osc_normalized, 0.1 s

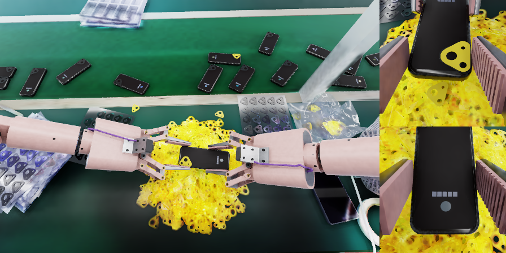R 314 -179 86, 21 66 -72, 98 -15 16, 46. L 323 -116 88, 1 -85 -52, -99 7 -14, 47. Camera 195 -128 497, 44 0 -90, -3 -100 -1

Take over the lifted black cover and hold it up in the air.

[0.000, 0.000, 0.000, 0.000, 0.000, 0.000, 0.16, 0.000, 0.000, 0.000, 0.000, 0.000, 0.000, -0.54]
